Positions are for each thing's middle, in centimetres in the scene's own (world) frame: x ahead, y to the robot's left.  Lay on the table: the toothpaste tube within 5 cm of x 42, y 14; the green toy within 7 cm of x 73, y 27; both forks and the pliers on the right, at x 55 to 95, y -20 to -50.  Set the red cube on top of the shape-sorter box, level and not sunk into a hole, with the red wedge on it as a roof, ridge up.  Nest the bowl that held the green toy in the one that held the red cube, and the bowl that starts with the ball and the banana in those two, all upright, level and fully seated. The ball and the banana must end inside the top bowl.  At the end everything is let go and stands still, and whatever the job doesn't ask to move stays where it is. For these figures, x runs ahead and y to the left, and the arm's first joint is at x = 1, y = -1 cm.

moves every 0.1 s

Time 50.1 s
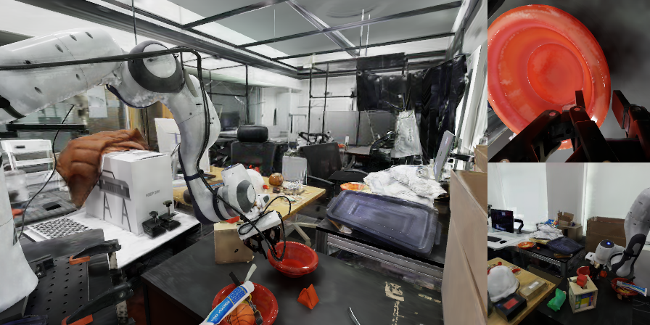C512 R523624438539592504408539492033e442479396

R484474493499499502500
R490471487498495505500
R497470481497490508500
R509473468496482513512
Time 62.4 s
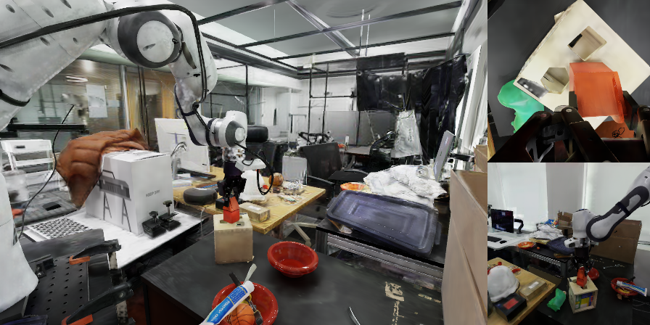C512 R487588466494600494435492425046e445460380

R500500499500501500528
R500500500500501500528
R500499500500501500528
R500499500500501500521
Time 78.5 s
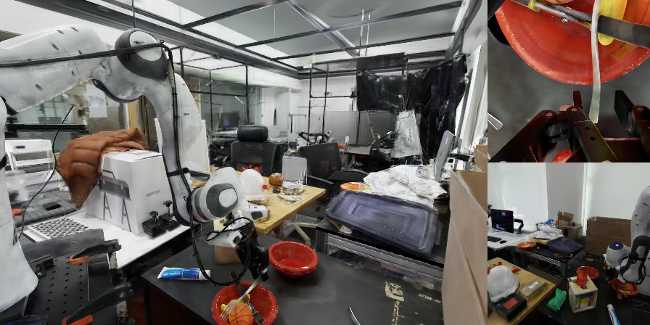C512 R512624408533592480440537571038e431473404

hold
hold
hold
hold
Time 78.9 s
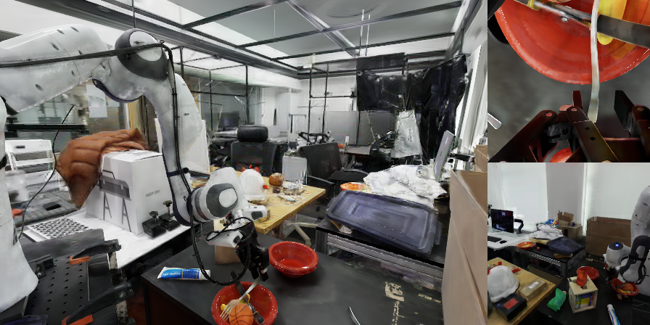C512 R512624408533592480440537571038e431473404

hold
R500499499500500500462
R500498499500500500462
R500499499500500500465
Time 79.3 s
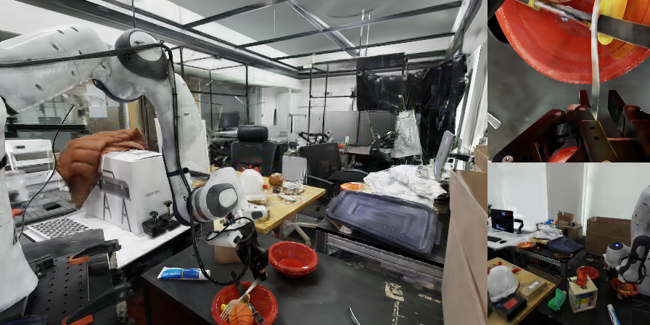C512 R512624408533592480439537570020e431473404

R500499499500500500475
R500499499500500500485
R500499499500500500495
R497492498
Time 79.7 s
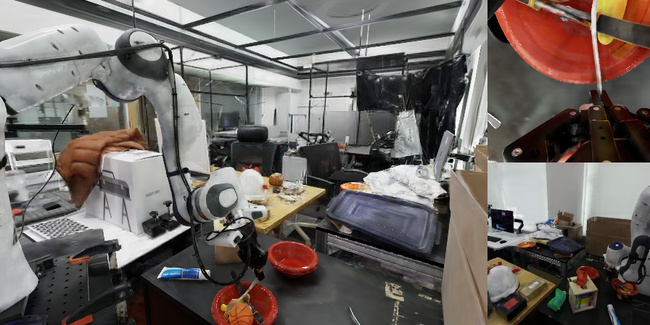C512 R512624408533592480439537570004e431473404

R495484497
R494472496
R494461495
R495451495
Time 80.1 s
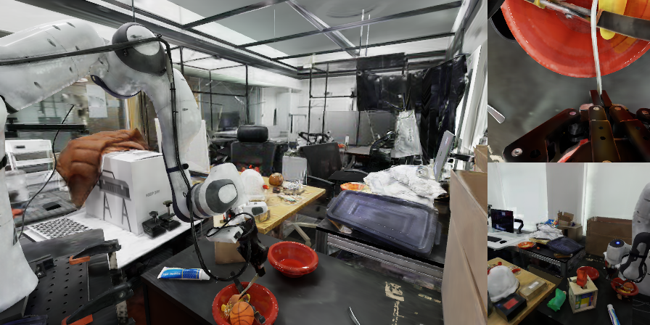C512 R513619408533592481439536571004e430469402

R495446494498498501496
R505450488496494503496
R515456483494490505496
R536472474492484506496
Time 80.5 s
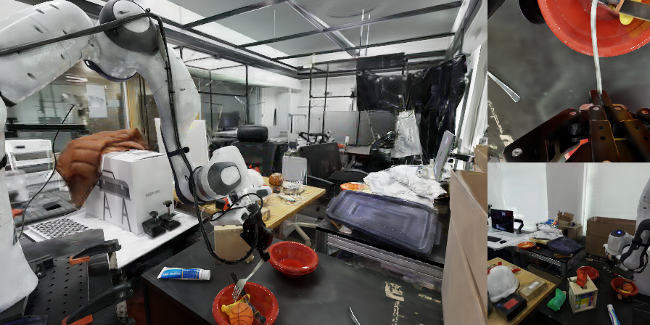C512 R517606407534592481434538565004e430460397

R553486468491480507497
R568502466490478507496
R577514467489476506497
R575529473490477505496
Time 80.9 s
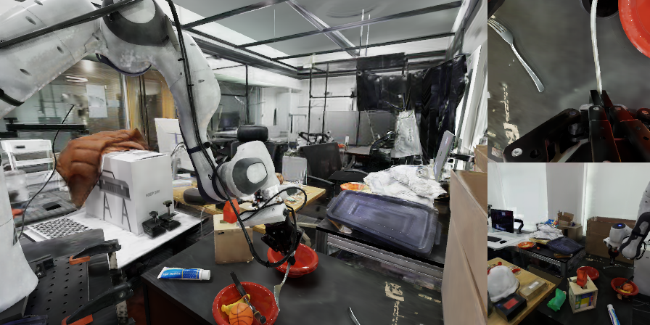C512 R536604395533592481419538545004e442461386

R569544479490479504496
R554559488491483503496
R542568495492486502496
R528568502494490501496
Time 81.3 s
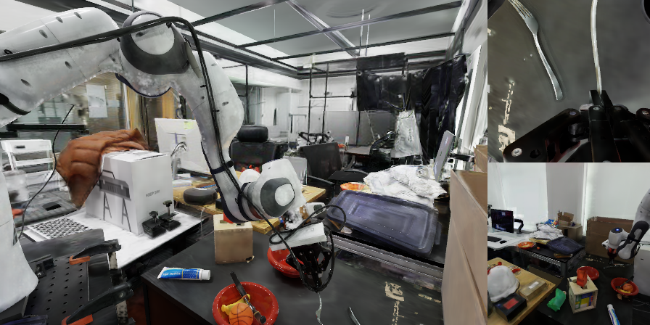C512 R551617388533592480412538528004e453476379

R520565505496493501497
R514551506497496500497
R511539506498498500497
R509527505
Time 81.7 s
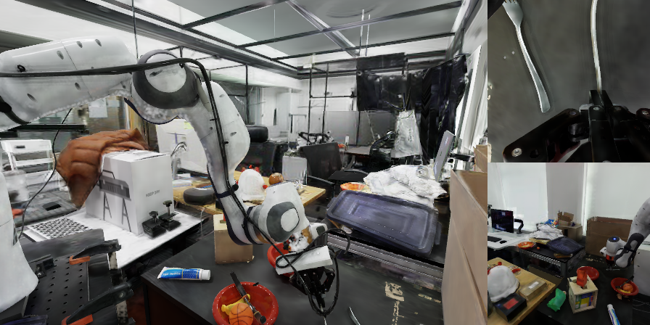C512 R553631389534592480410538523004e456490379

R507521504
R505514503
R503510502
R502508502
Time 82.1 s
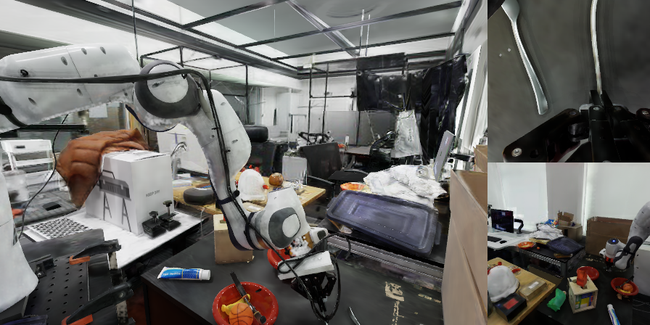C512 R555634389534592480410538522004e457494378

R501506502
R501506502499501501533
R500506501499501501533
R500505501499500500531
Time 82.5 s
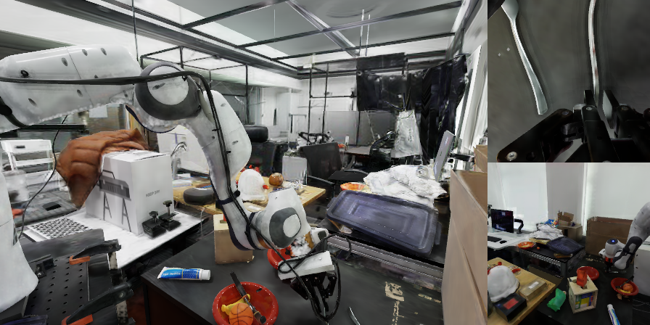C512 R555634390534592479410538523020e457495378

R500504501499500500522
R500502500499500500512
hold
hold
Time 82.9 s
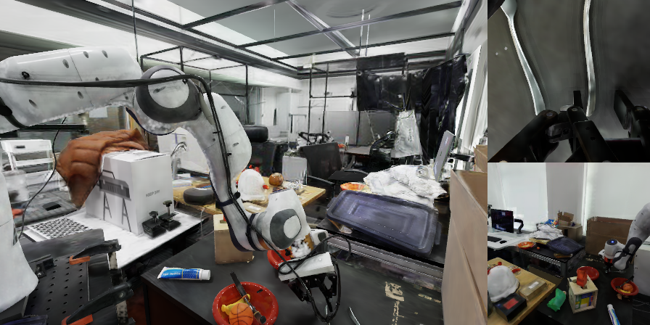C512 R555636390534592479410538521037e457496378

hold
hold
hold
hold
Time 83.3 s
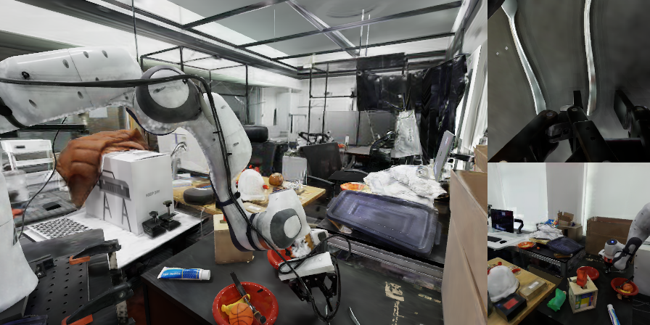C512 R555635390534592479410538522037e457496378

R494494500
R488488500
R482476501501498500500
R476463502502495501500
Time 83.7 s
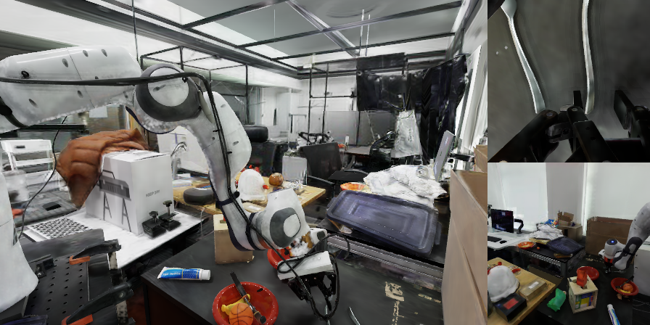C512 R554634390534592479410538521037e456493379

R459455503503491502500
R443451503503487503500
R422453503504484504500
R408455503504482505500
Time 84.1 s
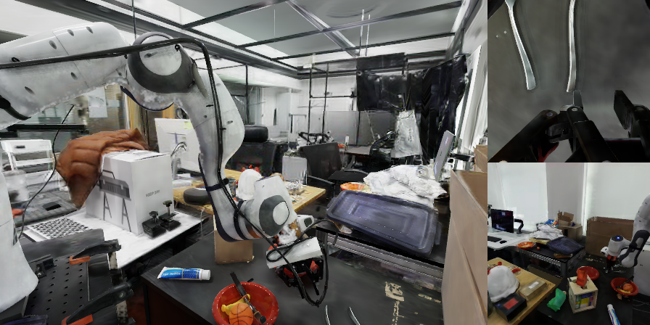C512 R543625394536593487408537512037e453480380

R397457502503480506500
R392457501503479506500
R392456500503478506500
R395456500503479506500
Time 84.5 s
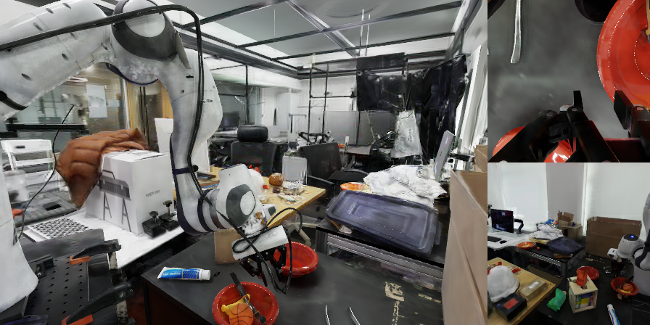C512 R517617397532595497405532495037e445465384

R407460499503481506500
R419464498503483505500
R439471497503486503500
R455477495502488502500
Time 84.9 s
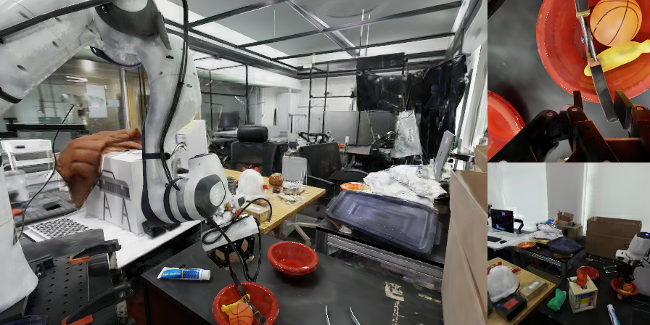C512 R495611399527596504406527481037e437455386

R472482495501492501500
R484485495501494500500
R492486496501496499500
R495486496501497498500
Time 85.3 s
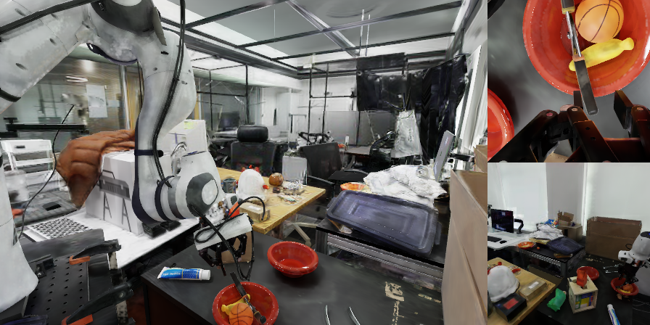C512 R491610398525597505406525477037e436453386

R495487497501497498500
R495488497501497499500
R495489497e495491496
R497492498
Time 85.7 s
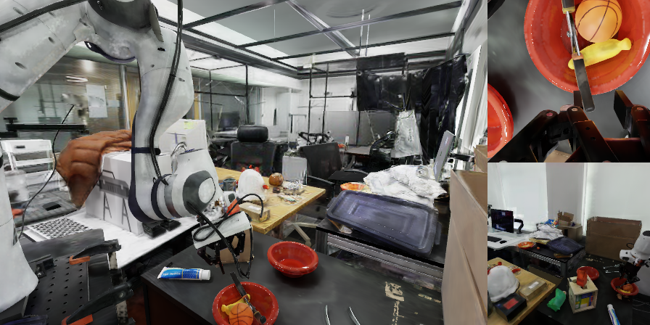C512 R490608398526596506407526475037e434452386

R499494499
R500498500
hold
R501502500
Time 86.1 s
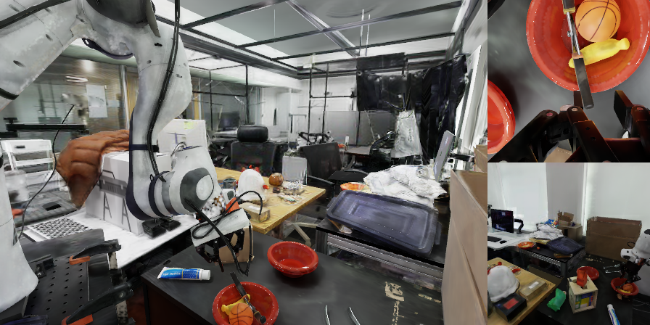C512 R489606398526596507407527475037e434450385

R501503500
R501503500
R501503500
R501503500
R501503500
R501503500
R501503500
R504506499500496500500
R507509499500491500500
R513519499501485499500
R519527499501481499500
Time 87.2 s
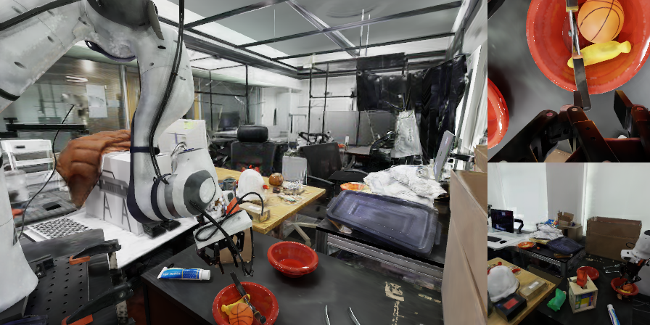C512 R490608397525596508410526466037e436453385

R521538501501485499500
R520545504501490500500e531546501
R516544509502495500500e526544502
R513540513503497500500
